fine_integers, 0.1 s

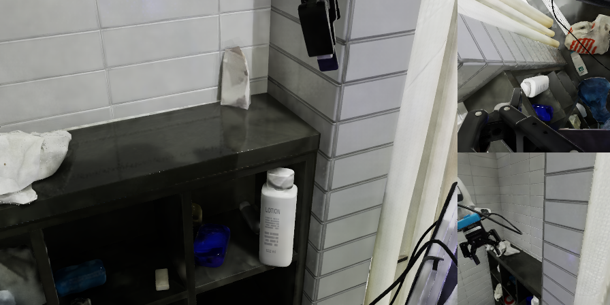R 262 -165 541, -11 -44 -89, -33 86 -39, 88. Camera 73 412 738, 43 -75 -51, -87 -50 0
26235,-16469,54123,4426,-28564,6389,8800

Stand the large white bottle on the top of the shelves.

28088,-17488,47342,7556,-26993,7616,8800
